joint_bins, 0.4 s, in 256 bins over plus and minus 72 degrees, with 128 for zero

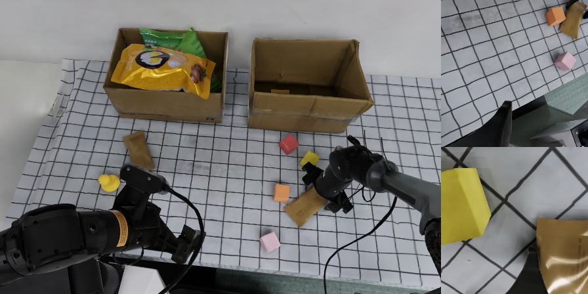R joints 25 102 -49 -1 42 69, 257 -192 14, -2 -1 -100, -72 -70 3, 59. L joints -62 44 -48 4 63 -45, 102 127 242, 28 -47 -83, -38 -85 35, 99. Camera 2 41 787, 43 4 -90, 11 -99 1

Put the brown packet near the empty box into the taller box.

128 128 128 128 128 128 109 128 128 128 128 128 128 255
